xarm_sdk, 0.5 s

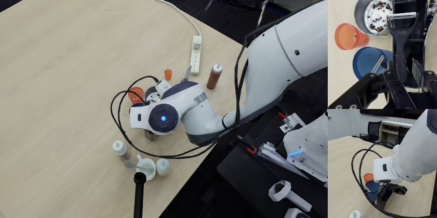R 482 377 171, 38 -22 -90, -93 -7 -37, 33. Camera 211 593 921, 32 -32 -89, -69 -72 0
arm.set_servo_cartesian([481.8, 377.0, 171.1, -157.7, -13.6, -90.9])
arm.set_gripper_position(317)

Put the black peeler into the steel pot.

arm.set_servo_cartesian([476.9, 372.1, 169.3, -157.5, -13.0, -90.4])
arm.set_gripper_position(322)
